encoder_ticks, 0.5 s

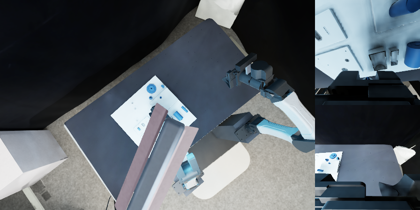R joints -1 72 71 -42 1 0, 332 -255 231, 74 -2 -67, -2 -100 0, 74. L joints -13 118 87 -72 0 0, 277 184 48, -23 6 -97, -22 -97 0, 10. Camera 355 200 1075, 10 -8 -99, -62 -78 0
2039,2862,2861,1567,2054,2051,74,1897,3395,3037,1224,2048,2044,10

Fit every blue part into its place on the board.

2039,2862,2861,1567,2054,2051,74,1951,3193,2969,1328,2073,2125,0
